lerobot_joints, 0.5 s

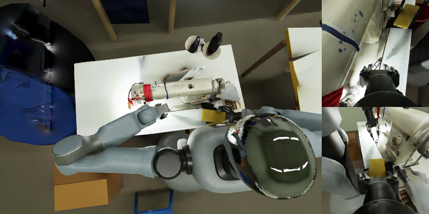R joints -72 2 -16 134 30 -10 -9, 182 -114 36, 18 64 -74, 96 -27 0, 76. L joints 146 9 -73 -134 -41 37 8, 262 179 26, 21 -33 -92, -95 -27 -12, 47. Camera 75 217 1136, 18 -1 -98, -12 -99 -1
{"right_j1.pos": -72.1, "right_j2.pos": 2.4, "right_j3.pos": -16.0, "right_j4.pos": 134.0, "right_j5.pos": 29.6, "right_j6.pos": -10.2, "right_j7.pos": -9.4, "right_grip.pos": 74, "left_j1.pos": 145.5, "left_j2.pos": 9.2, "left_j3.pos": -73.4, "left_j4.pos": -134.1, "left_j5.pos": -40.6, "left_j6.pos": 36.6, "left_j7.pos": 8.0, "left_grip.pos": 46}

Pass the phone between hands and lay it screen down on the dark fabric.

{"right_j1.pos": -72.3, "right_j2.pos": 4.5, "right_j3.pos": -16.5, "right_j4.pos": 132.5, "right_j5.pos": 28.1, "right_j6.pos": -10.6, "right_j7.pos": -10.0, "right_grip.pos": 35, "left_j1.pos": 143.3, "left_j2.pos": 13.4, "left_j3.pos": -68.4, "left_j4.pos": -132.4, "left_j5.pos": -43.9, "left_j6.pos": 34.1, "left_j7.pos": 3.6, "left_grip.pos": 45}
